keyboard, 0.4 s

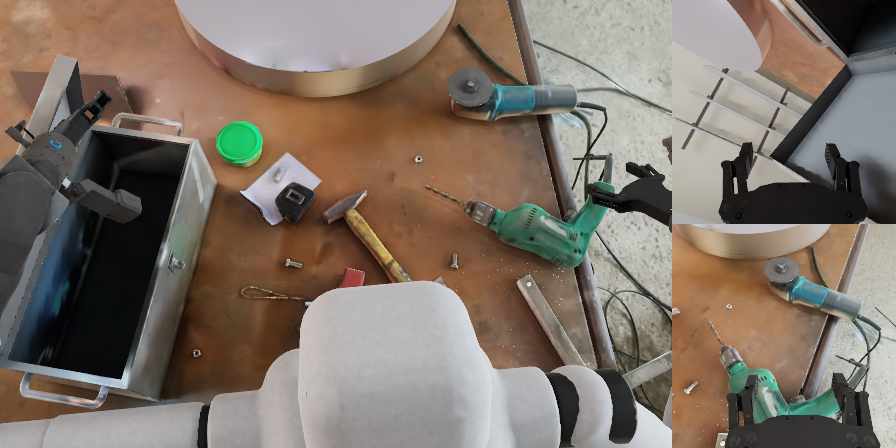R 443 898 436, -37 59 71, 88 -2 47, 72. L -391 781 497, -9 58 81, -83 41 -39, 72. Camera 1151, -1 93 37, 100 1 0

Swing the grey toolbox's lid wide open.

L> a22 r10 i1 q1 l5
